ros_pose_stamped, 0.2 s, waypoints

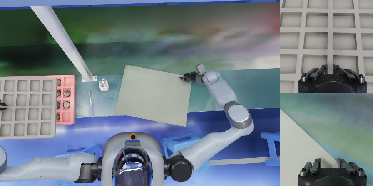R 556 -365 15, 29 36 -89, 54 -83 -16, 40. L 301 678 297, 1 -18 -98, -100 -3 0, 14. Camera 145 1 1429, 20 -4 -98, -1 -100 4
right_pose: {position: {x: 0.5559, y: -0.3651, z: 0.0148}, orientation: {x: -0.936, y: -0.258, z: -0.195, w: 0.138}}
right_gripper: {position: 0.0402}
left_pose: {position: {x: 0.3015, y: 0.6781, z: 0.2969}, orientation: {x: 0.716, y: -0.692, z: 0.064, w: 0.061}}
left_gripper: {position: 0.0140}

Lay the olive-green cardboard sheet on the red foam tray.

right_pose: {position: {x: 0.5431, y: -0.3636, z: 0.0099}, orientation: {x: -0.939, y: -0.254, z: -0.188, w: 0.139}}
right_gripper: {position: 0.0396}
left_pose: {position: {x: 0.3013, y: 0.6781, z: 0.2967}, orientation: {x: 0.716, y: -0.692, z: 0.064, w: 0.061}}
left_gripper: {position: 0.0000}
